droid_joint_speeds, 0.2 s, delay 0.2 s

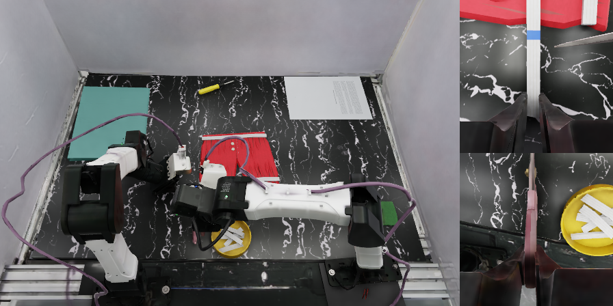R joints 77 112 99 -59 20 77, 130 119 130, 41 20 -89, 0 -97 -22, 9. L joints -2 101 54 -39 44 82, 293 198 18, 4 -70 -71, -100 -6 1, 12. Camera -171 92 945, 52 -7 -85, -10 -100 2

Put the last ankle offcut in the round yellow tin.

[0.00, 0.00, 0.00, 0.00, 0.00, 0.00, 1.00, -0.01, -0.09, 0.12, -0.19, 0.00, -0.01, 1.00]
